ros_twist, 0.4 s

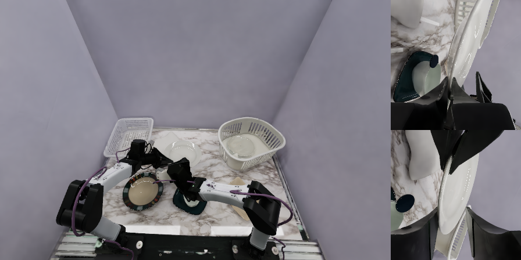R 329 39 194, 85 32 -42, 42 7 91, 45. L 350 111 180, 50 -73 -46, 26 -38 89, 6. Camera -127 -23 902, 71 1 -71, 3 -100 2

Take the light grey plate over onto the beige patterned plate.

right_twist: {linear: {x: -0.085, y: -0.040, z: 0.054}, angular: {x: 0.07, y: 0.02, z: -0.04}}
right_gripper: {position: 0.045}
left_twist: {linear: {x: -0.006, y: 0.004, z: 0.000}, angular: {x: -0.01, y: 0.00, z: 0.01}}
left_gripper: {position: 0.000}
